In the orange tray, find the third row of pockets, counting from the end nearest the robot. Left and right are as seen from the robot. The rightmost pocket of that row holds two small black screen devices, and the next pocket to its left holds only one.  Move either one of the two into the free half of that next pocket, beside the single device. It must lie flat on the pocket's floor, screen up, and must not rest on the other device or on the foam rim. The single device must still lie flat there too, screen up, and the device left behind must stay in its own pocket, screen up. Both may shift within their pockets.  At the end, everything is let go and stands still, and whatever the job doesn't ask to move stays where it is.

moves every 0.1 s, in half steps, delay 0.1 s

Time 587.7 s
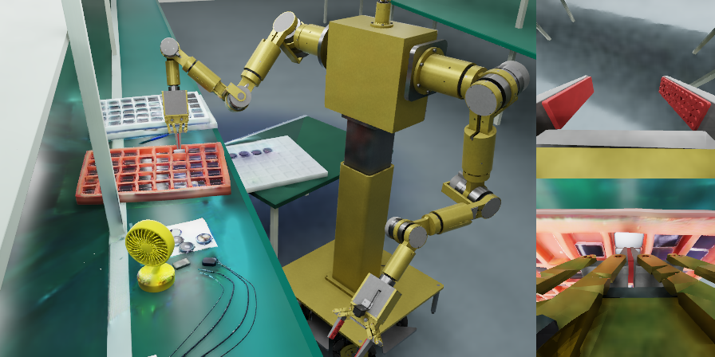C530 R418713684506593463598502521000e472670693 L547762483444567452437502577085e659704569 E500534

R498496506
R500496497
R500498490
R503498487
R505498488
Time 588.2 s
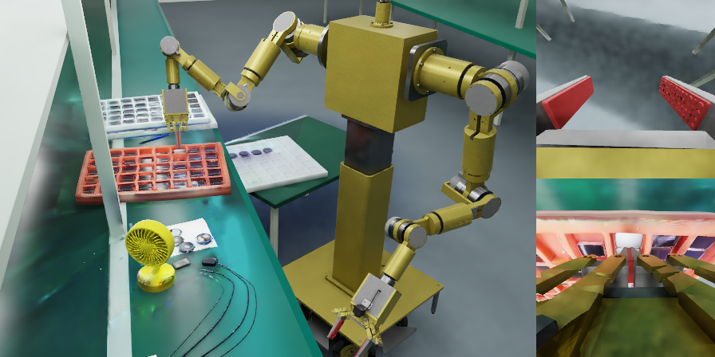C530 R418712684506593463598502521000e471670693 L547762483444567452437502577085e659704569 E500534

R502498491
R502498491
R502500491
R502500491
R501500493
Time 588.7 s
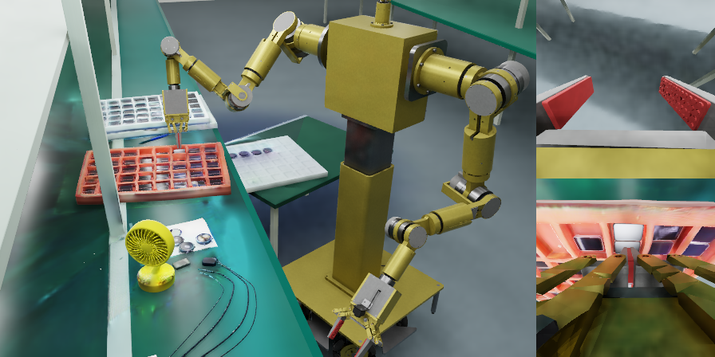C530 R419712682506593463598502521000e472669691 L547762483443567452437502577085e659704569 E500534

R501500493
R501500496
R501500496
R501500496
R501498496
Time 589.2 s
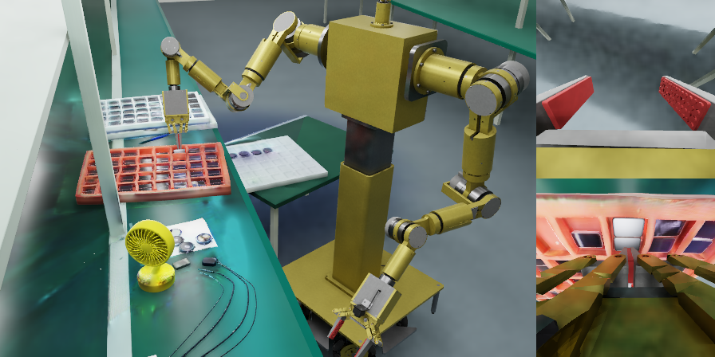C530 R419712680506593463598502521000e473669690 L547762483443567452437502577085e659704569 E500534

R500502497
R500504497
R501504498
R501504498
R500504497
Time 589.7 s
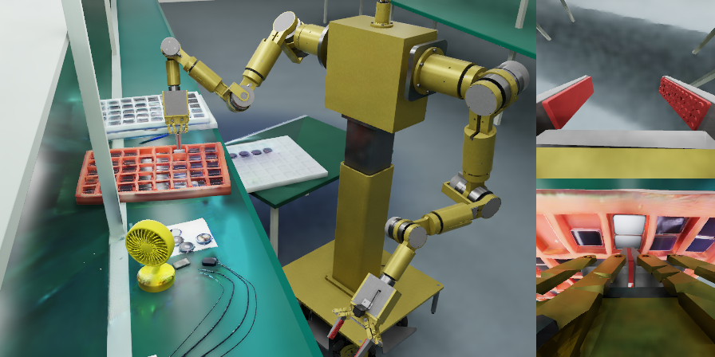C530 R419712679506593463598502521000e473669690 L547762483443567452437502577085e659704569 E500534

R500504497
R501506498
R500504500e502510510
hold
hold
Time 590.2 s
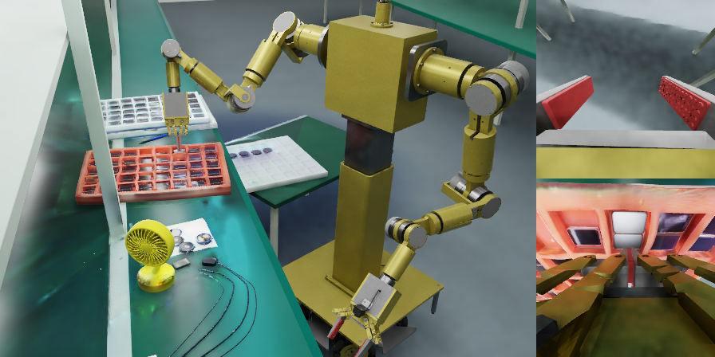C530 R419713678506593463598502521000e474670690 L547762483443567452437502577085e659704569 E500534

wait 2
R500500503
R501500506
R498498506
R498498506499502502500
R499500507
